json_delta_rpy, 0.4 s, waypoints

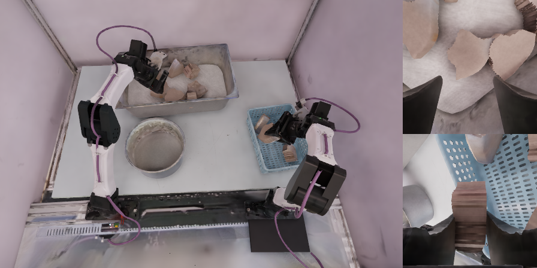R 275 -319 126, 52 43 -74, -24 -76 -60, 38. L 516 168 133, 44 -33 -84, -60 -80 0, 79. Camera -158 -29 966, 46 -1 -89, -1 -100 1

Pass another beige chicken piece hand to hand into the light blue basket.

{"right": {"position": {"x": 20.4, "y": 6.6, "z": -47.2}, "rotation": {"roll": 6.2, "pitch": -3.0, "yaw": -5.3}, "grip": 0.32}, "left": {"position": {"x": 1.1, "y": 3.0, "z": -13.9}, "rotation": {"roll": 0.1, "pitch": -0.1, "yaw": -13.6}, "grip": 0.92}}
